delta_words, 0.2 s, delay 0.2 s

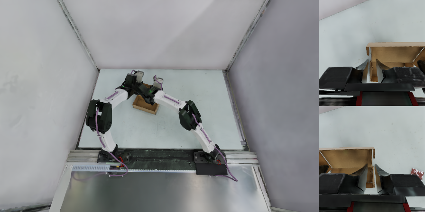R -17 870 589, 32 60 74, 93 -4 -37, 24. L -165 871 645, 19 66 72, 95 7 -32, 25. Camera 985, -1 87 50, 100 1 0

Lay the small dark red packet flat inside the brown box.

R left 1 up 1 away 1 tipaway 0 open 1 L right 0 tipright 1 open 1
